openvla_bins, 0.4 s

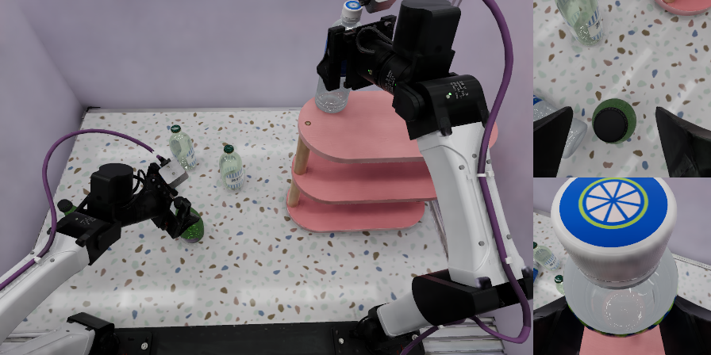R 130 -213 593, -39 -59 71, 92 -33 23, 62. L -192 64 761, 63 -19 75, 67 62 -41, 86. Camera 838, 2 -55 -84

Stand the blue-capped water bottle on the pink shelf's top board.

127 128 128 128 127 127 63 128 129 130 127 127 128 255
